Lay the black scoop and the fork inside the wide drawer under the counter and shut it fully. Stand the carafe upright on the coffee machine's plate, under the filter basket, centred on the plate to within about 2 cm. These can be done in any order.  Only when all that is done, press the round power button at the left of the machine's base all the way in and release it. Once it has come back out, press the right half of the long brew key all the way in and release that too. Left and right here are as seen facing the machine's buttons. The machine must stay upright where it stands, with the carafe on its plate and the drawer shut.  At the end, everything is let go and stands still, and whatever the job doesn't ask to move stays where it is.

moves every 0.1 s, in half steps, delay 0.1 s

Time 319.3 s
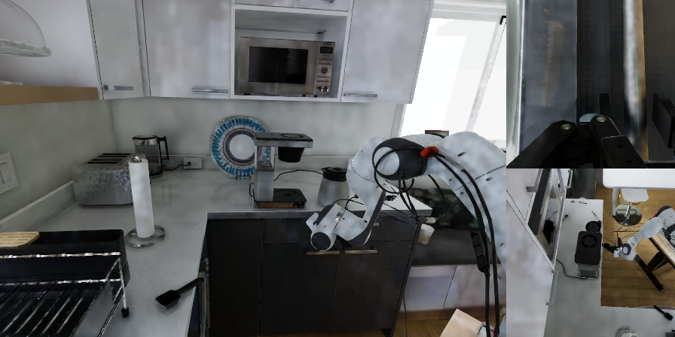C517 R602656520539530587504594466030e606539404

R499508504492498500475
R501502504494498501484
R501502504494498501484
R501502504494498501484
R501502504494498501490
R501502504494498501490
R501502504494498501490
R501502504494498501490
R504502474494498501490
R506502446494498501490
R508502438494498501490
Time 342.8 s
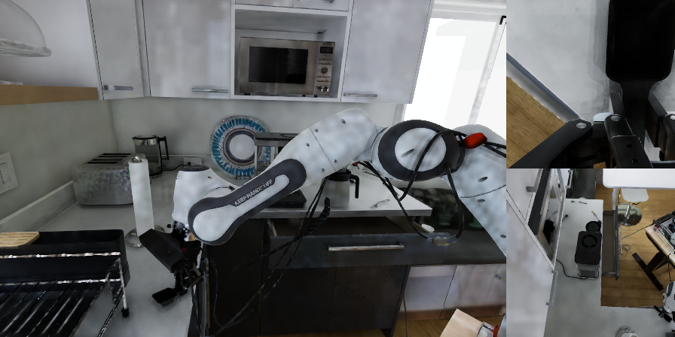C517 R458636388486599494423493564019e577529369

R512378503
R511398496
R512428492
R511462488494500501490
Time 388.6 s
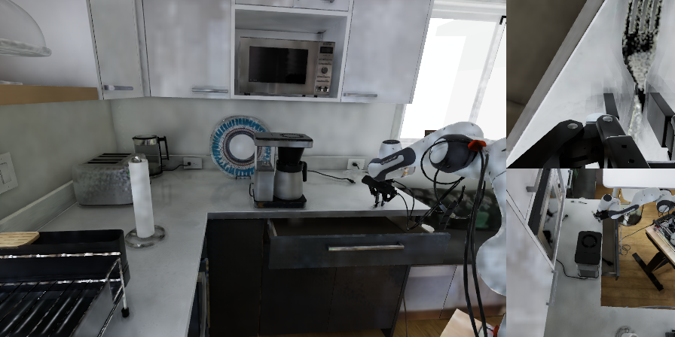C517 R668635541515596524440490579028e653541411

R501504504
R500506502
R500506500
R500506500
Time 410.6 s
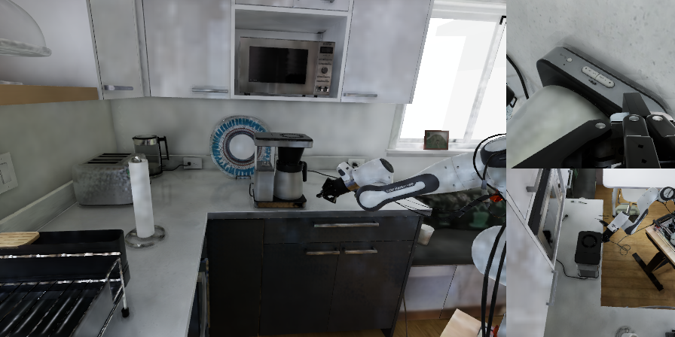C517 R583622527445563555500565424000e677549405

R459522462498490498500
R469516473498494500500
R483510484
R497504495
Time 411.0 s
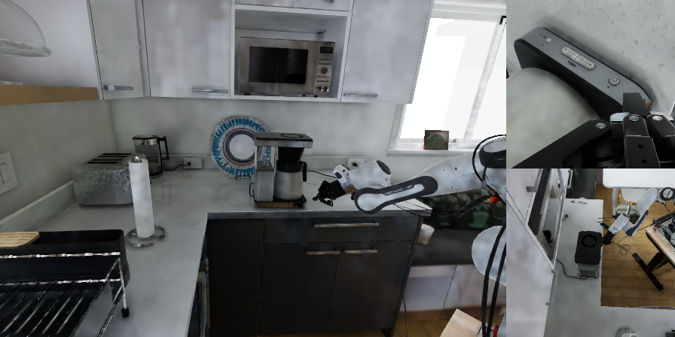C517 R578624523443564552504565424000e676549405

R504500501
R508500502
R508498502
R505498503
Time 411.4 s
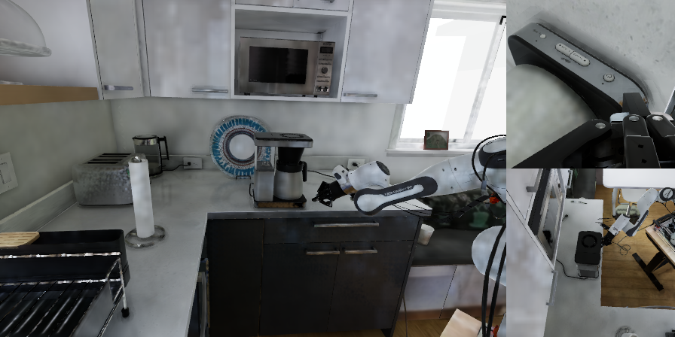C517 R577625522443564551504565424000e676550405

R505496503
R503494503
R503494503
R503496503
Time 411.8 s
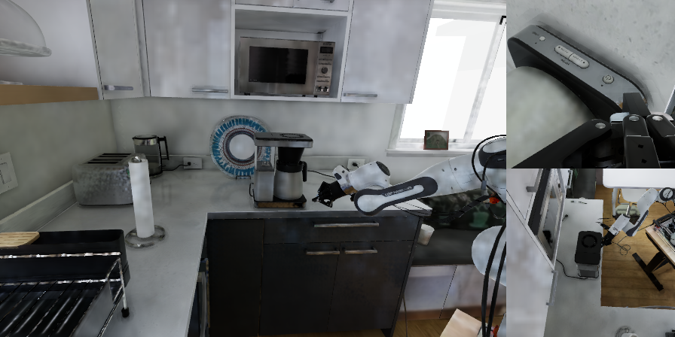C517 R578625522443564551503564424000e676550405

R504498501
hold
hold
hold
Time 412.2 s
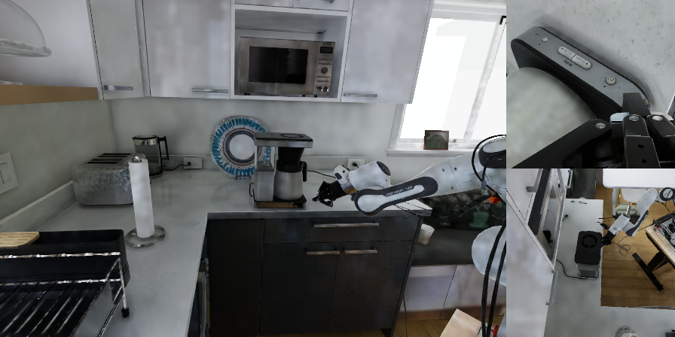C517 R578625522443564552503565424000e676549405

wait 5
R497500497
R497510512
R500520527
R501528539498498500500
R502534548
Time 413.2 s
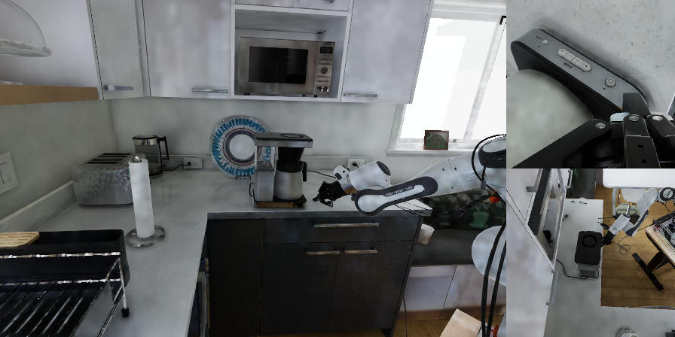C517 R579625523444564552503565424000e676549405

R498534547
R489532541499496504500
R484528535499496506500
R480526532499496506500
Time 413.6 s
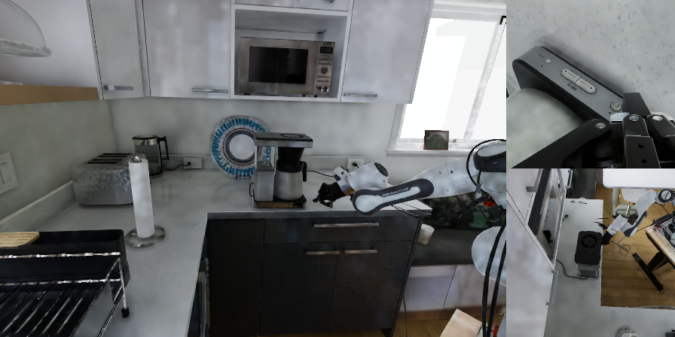C517 R580629527445565552505565424000e675554407

R483522529497496503500
R480520526497496503500
R479518522
R477516519
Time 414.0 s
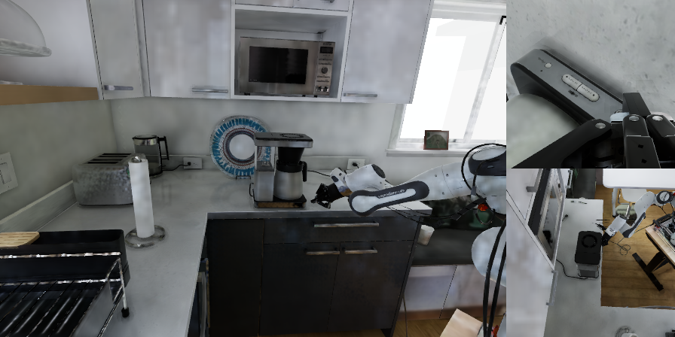C517 R578631529444564552505565425000e674557409

R482516516
R486514515
R493514513
R495514511
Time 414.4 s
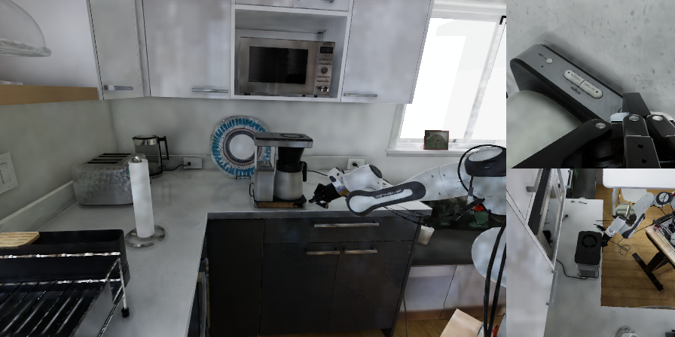C517 R576631530444564552505566425000e672558409

R497514512
R495514511
R496512509
R494508507
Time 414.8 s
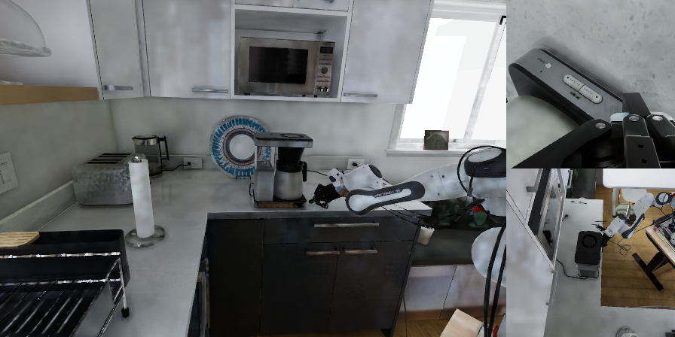C517 R576632531444565551504564424000e672559410

R495504505
hold
hold
R502496498
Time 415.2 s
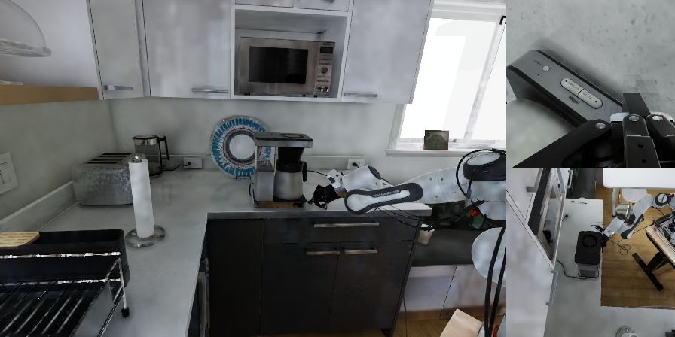C517 R575633532442564551504564424000e672562410

R502496498
R503498497
R503498497
R503500497
R503500497
R503500497
R503500497
R499500496
R497500497
R493500496
R488500497
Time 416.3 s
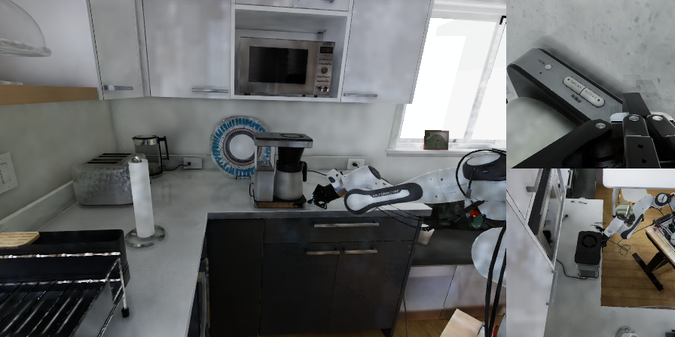C517 R575633532442564551505565424000e672562410

R486500497
R486500499
R488500499
R487500501
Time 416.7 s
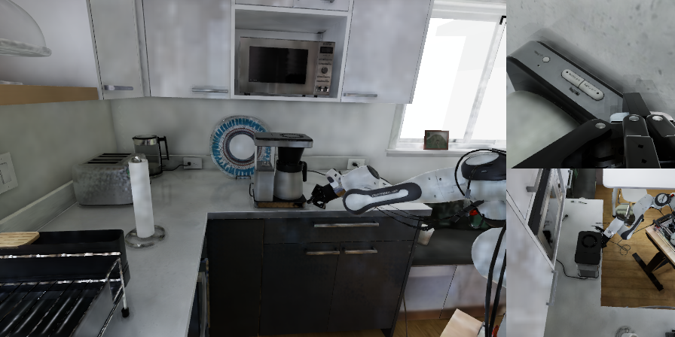C517 R573632532442564550505565424000e671562411

R487502501
R487502501
R487502501
R487502501
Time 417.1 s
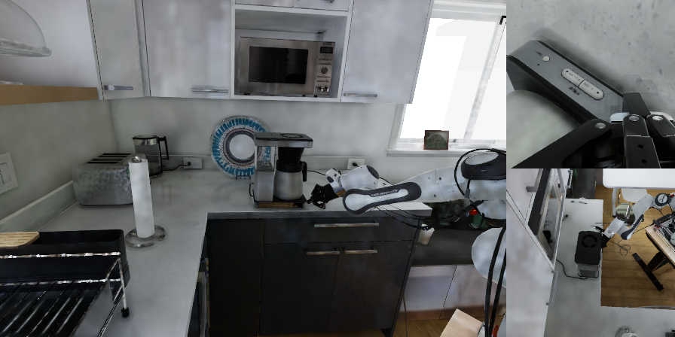C517 R573632532442564550506565424000e671562411

R487502501
R487500501
R487500501
R488500499
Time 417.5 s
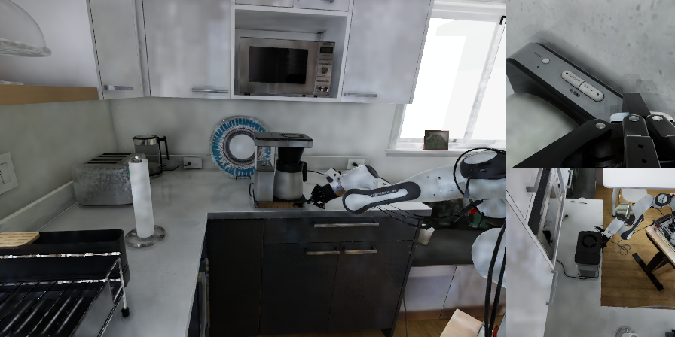C517 R573633532443565550505564424000e670561411

R488500499
R488500499
R488500499
R488500499
